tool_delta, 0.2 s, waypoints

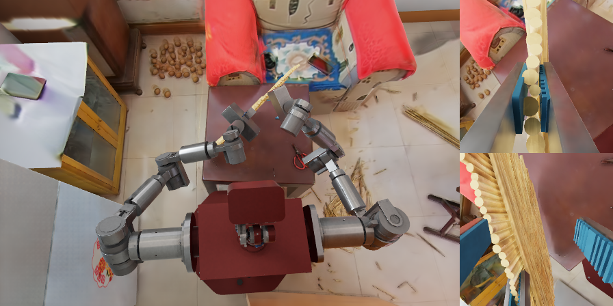R 165 967 519, -14 88 45, 45 46 -77, 73. L 61 1004 509, 22 76 61, 70 31 -64, 9. Camera 1416, -1 95 33, 100 1 0

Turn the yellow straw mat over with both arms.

R499497502500500499501 L500501503501502505491
